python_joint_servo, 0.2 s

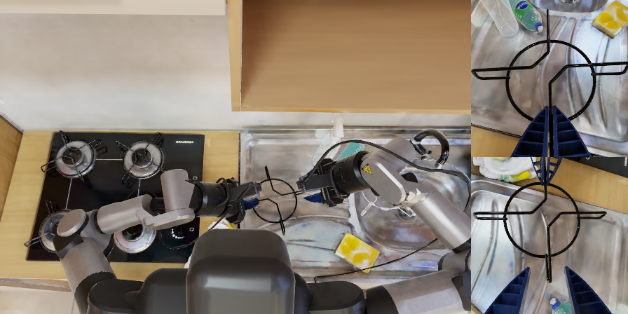R joints -41 -89 27 -115 69 -71 21, 332 -215 192, 5 48 -88, 97 20 16, 39. L joints -46 43 -43 -127 -120 -66 -90, 307 -68 146, 16 -69 -70, -97 -23 1, 5. Camera 23 -27 1203, 37 1 -93, 1 -100 -1
right.servo_j([-0.708, -1.554, 0.478, -2.007, 1.200, -1.247, 0.363])
right.gripper.move(0.039)
left.servo_j([-0.804, 0.746, -0.758, -2.222, -2.095, -1.153, -1.567])
left.gripper.move(0.005)

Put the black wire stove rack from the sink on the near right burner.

right.gripper.move(0.040)
left.servo_j([-0.703, 0.818, -0.661, -2.230, -2.003, -1.136, -1.469])
left.gripper.move(0.000)
